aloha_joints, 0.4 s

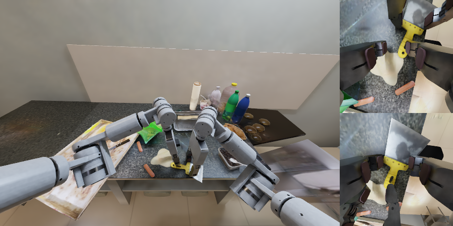R joints 147 -97 41 81 46 -118 -32, 459 -159 16, -3 5 -100, -100 -6 2, 77. L joints -141 -111 152 -67 -41 94 12, 507 -71 48, 3 -24 -97, -99 -11 0, 69. Torso joints 341. Base. Camera 61 1 760, 80 -2 -60, 0 -100 4
[-2.462, -1.945, 2.649, -1.163, -0.710, 1.633, 0.204, 0.68, 2.561, -1.696, 0.713, 1.415, 0.802, -2.065, -0.561, 0.76, 0.341, 0.000, 0.000, 0.000]

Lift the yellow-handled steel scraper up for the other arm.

[-2.462, -1.945, 2.649, -1.163, -0.710, 1.633, 0.204, 0.69, 2.537, -1.693, 0.715, 1.463, 0.800, -2.089, -0.538, 0.76, 0.341, 0.000, 0.000, 0.000]
